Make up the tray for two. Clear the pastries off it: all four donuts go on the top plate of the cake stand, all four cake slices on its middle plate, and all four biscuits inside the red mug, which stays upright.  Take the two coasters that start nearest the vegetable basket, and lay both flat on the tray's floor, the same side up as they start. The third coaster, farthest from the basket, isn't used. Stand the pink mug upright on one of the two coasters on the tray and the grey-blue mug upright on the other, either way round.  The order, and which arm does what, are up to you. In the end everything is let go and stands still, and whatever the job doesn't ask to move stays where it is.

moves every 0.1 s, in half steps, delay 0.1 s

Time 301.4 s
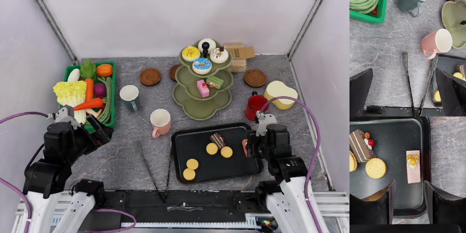C560 R565710342489569572599502513041 L429679339507555583587456521092

R504498504
R502498504
hold
hold
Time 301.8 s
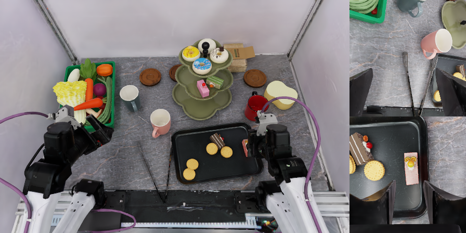C560 R566709343491568573599501512041 L429679339507555583587456521092

hold
hold
R498522506502496500500
R495544512504492500500
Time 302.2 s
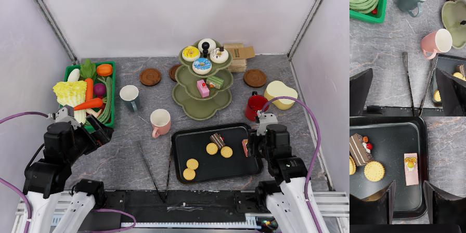C560 R566710343491567573599501512041 L429679339507555583587456521092

R495562512502490500500
R495556512502490500500
R495540514504490502500
R495520514506492502500
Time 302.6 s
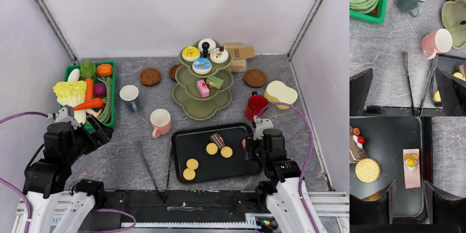C560 R566721343490569572599501513041 L429679339508555583587456521092

R495516514506492500500
R493514514506492500500
R495518510504494500500
R495520508
